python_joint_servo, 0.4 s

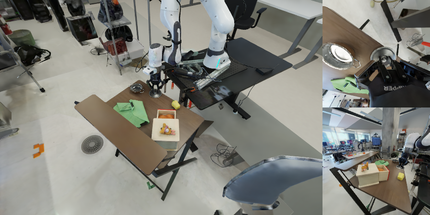R joints -29 40 20 -132 -31 174 -42, 511 7 18, 9 15 -98, -85 52 0, 31. Camera 892 842 895, -30 -58 -76, -89 46 0
arm.servo_j([-0.512, 0.699, 0.343, -2.309, -0.544, 3.030, -0.735])
arm.gripper.move(0.031)

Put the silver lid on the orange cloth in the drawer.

arm.servo_j([-0.511, 0.716, 0.341, -2.299, -0.546, 3.032, -0.736])
arm.gripper.move(0.000)
